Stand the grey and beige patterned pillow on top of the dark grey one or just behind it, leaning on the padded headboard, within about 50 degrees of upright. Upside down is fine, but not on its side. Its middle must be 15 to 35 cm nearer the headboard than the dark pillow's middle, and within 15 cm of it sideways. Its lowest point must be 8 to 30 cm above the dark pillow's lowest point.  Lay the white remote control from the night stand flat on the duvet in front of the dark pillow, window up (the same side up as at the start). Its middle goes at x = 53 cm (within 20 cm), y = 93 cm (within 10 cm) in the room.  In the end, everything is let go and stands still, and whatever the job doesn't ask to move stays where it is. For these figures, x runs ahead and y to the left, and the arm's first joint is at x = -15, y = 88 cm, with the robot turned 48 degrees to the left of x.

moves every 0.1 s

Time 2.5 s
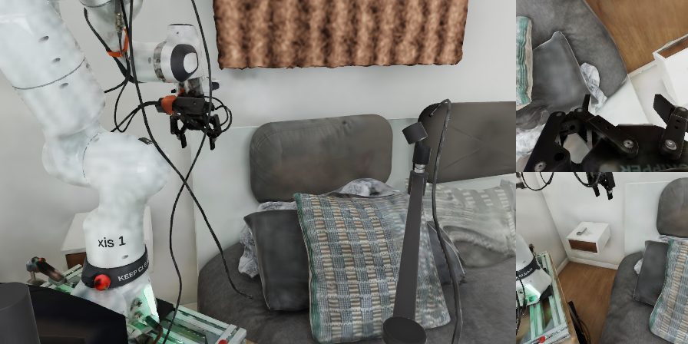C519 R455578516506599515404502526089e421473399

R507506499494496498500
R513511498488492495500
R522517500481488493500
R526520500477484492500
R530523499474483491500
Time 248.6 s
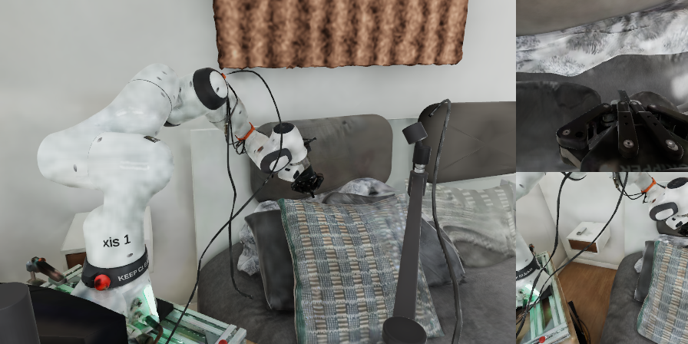C519 R552640581536585539593463497000e455535488

R499481507504498499500
R499489516509496499500
R500497523514494498500
R502499522513494498500
R501498519511496498500
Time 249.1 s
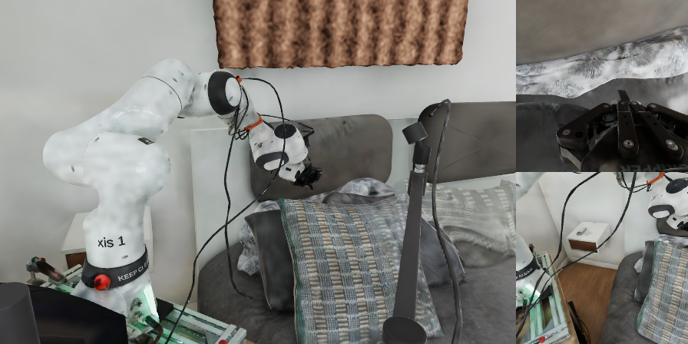C519 R551635589533576556592462497000e463533485

R500506511506498499500
R500511505
R501511502
R501503503
R501502502
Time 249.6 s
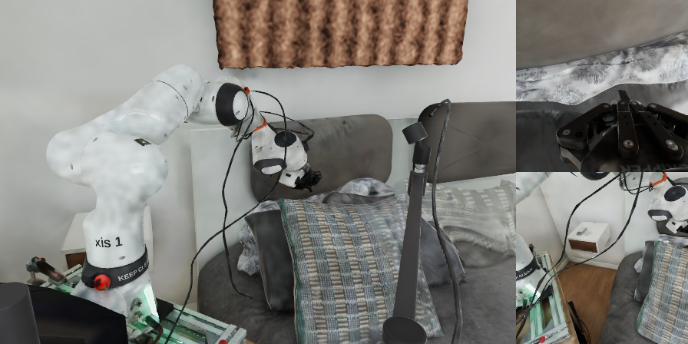C519 R551639591533574559592461497000e467537484

R501505501
R501508500
R502507501
R501504501
R501502501
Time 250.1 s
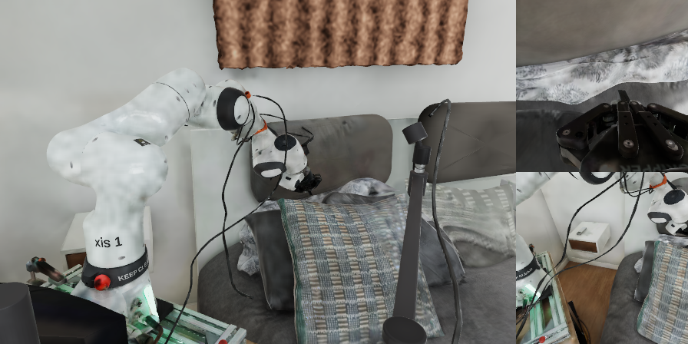C519 R551642591533574559592461497000e467540484

hold
hold
hold
hold
R501503501
R500506500
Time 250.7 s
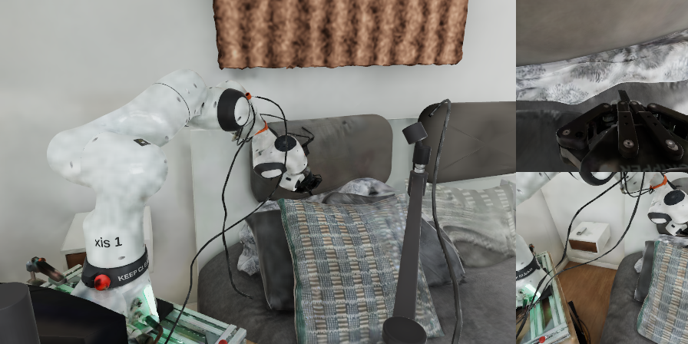C519 R551643591533574559592461497000e468540484

R500507500
R501506500
R501506501
R500507501
R500507501
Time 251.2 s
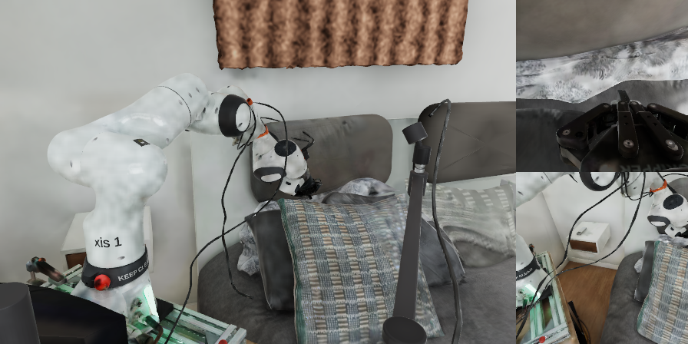C519 R551647591533574559592461497000e468544484

R500506501
R501506500
R501506500
R500506500
R500507501
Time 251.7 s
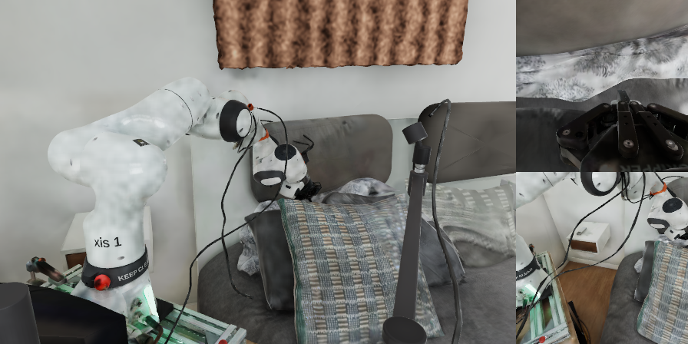C519 R551651591533574559592461497000e469547484

R500507501
R501506501
R500506500
R500506500
R500507500
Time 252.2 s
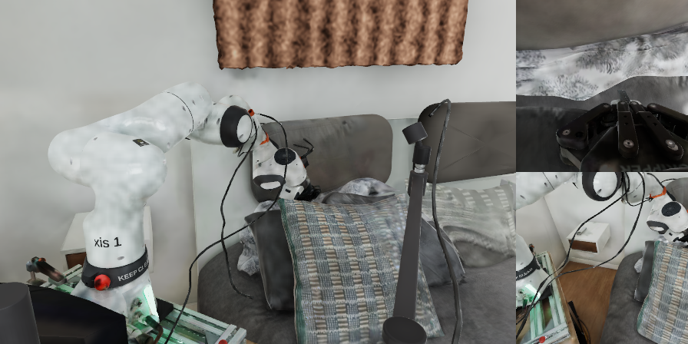C519 R551654591533574559592461497000e469550484

R501506501
R501506501
R500506501
R500507501
R500507501
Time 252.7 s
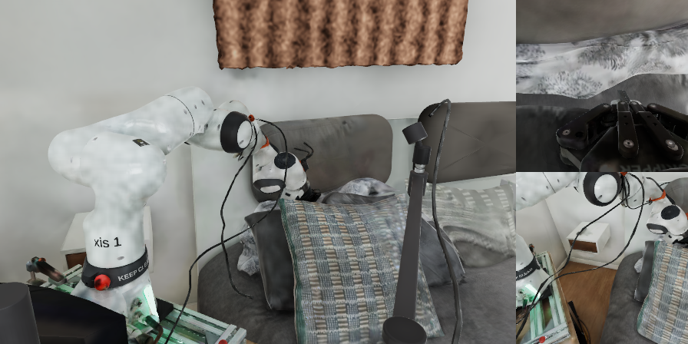C519 R551658591533574559592461497000e469554485

R501507501
R500506501
R500506501
R500506501
R500507501
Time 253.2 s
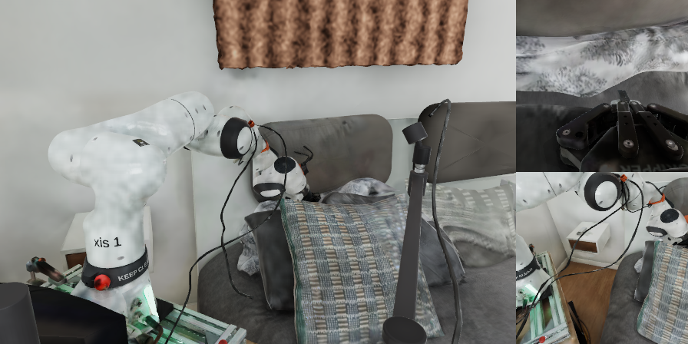C519 R551661591533574559592461497000e469557484

R500500500
R500500500
hold
R499502499
hold
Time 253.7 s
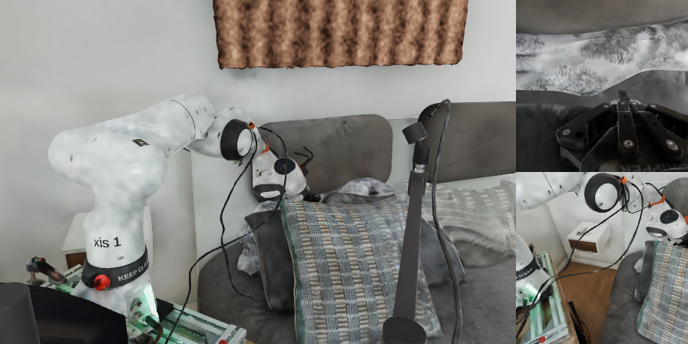C519 R551662591533574559592461496000e469557484

R500489500
R500478500
R499471500
R498473499
R498477498
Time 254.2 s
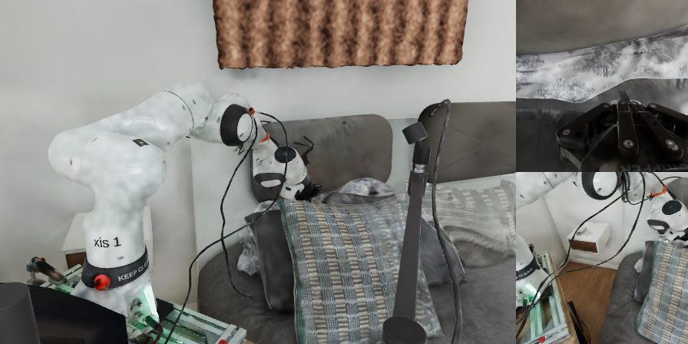C519 R551650592534573559592461496000e469548484

R498476498
R498476501
R498477503
R497490505
R497500505
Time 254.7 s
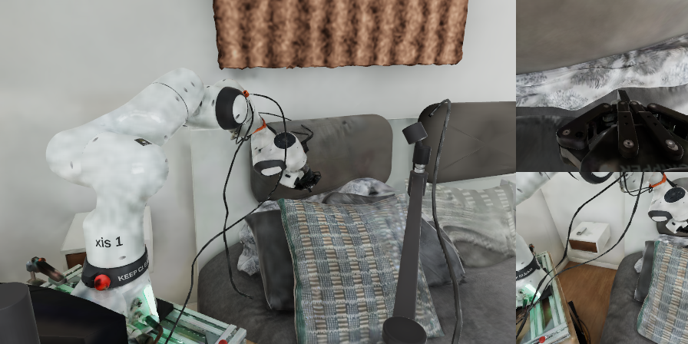C519 R551640594533573559592461497000e467540485

R499506505
R500503507
R499501507
R499502505
R501501503
